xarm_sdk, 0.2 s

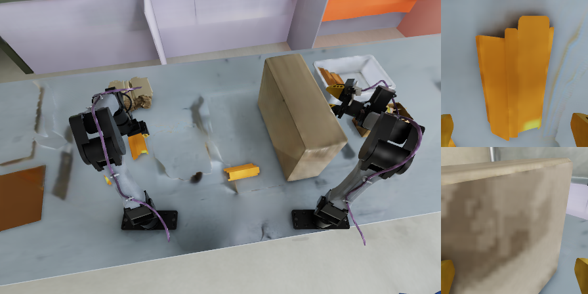R 413 -348 206, 56 82 -5, 82 -56 -3, 92. L 327 420 55, -1 0 -100, 37 -93 0, 89. Camera -189 40 879, 50 1 -87, 0 -100 -1
right.set_servo_cartesian([413.1, -348.5, 205.6, -151.6, -86.4, 27.3])
right.set_gripper_position(845)
left.set_servo_cartesian([327.3, 420.0, 55.0, 180.0, 0.4, 21.4])
left.set_gripper_position(812)

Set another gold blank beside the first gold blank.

right.set_servo_cartesian([412.2, -344.5, 207.4, -147.2, -86.5, 23.7])
right.set_gripper_position(850)
left.set_servo_cartesian([325.0, 417.8, 29.9, 179.9, 0.4, 21.2])
left.set_gripper_position(816)
